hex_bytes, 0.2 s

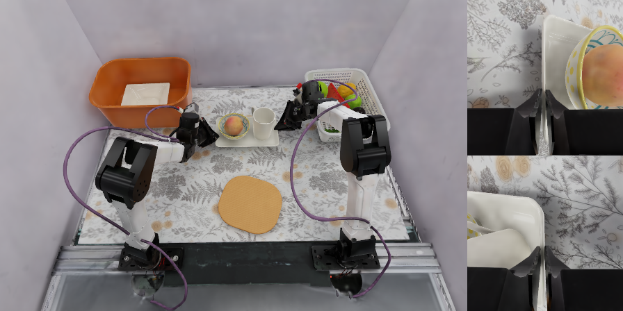R 159 803 619, -55 73 40, 79 61 -3, 4. L -92 799 578, 35 54 77, 82 -57 3, 5. Camera 852, -2 86 52, 100 2 0

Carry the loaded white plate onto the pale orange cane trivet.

80F7EE7F28048007F1FFF80F80E7FC7E580B807FFF
